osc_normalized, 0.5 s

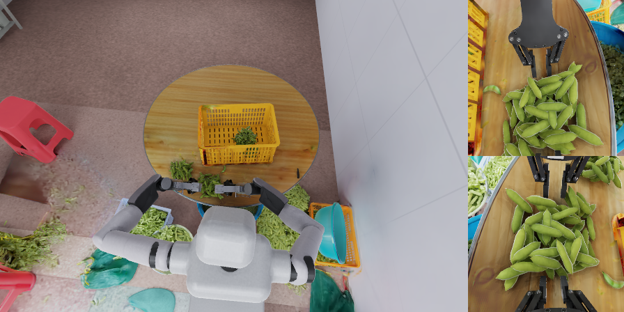R 436 76 21, 29 60 -75, 91 7 40, 18. L 429 217 23, 33 -55 -77, -91 1 -40, 18. Camera -107 -1 1309, 51 2 -86, 9 -100 2

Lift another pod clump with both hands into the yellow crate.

[-0.007, 0.054, -0.005, 0.000, 0.000, 0.000, 0.50, 0.003, -0.050, -0.005, 0.000, 0.000, 0.000, 0.50]
